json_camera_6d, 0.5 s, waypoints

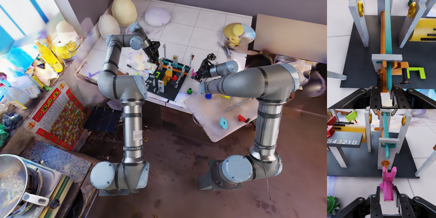R 220 -240 1276, -61 3 79, 42 -84 35, 30. L -43 -346 1336, 46 57 68, -42 81 -40, 18. Camera 1068, -2 -47 -89
{"right": {"position": [0.220, -0.240, 1.276], "rotation": [-0.674, -0.542, -0.502, 0.416, -0.840, 0.349], "gripper": 0.030}, "left": {"position": [-0.043, -0.346, 1.336], "rotation": [0.785, 0.103, -0.611, -0.420, 0.813, -0.402], "gripper": 0.018}}

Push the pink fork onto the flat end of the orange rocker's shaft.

{"right": {"position": [0.205, -0.246, 1.279], "rotation": [-0.673, -0.544, -0.501, 0.417, -0.839, 0.350], "gripper": 0.000}, "left": {"position": [-0.043, -0.346, 1.336], "rotation": [0.784, 0.103, -0.612, -0.421, 0.813, -0.402], "gripper": 0.000}}
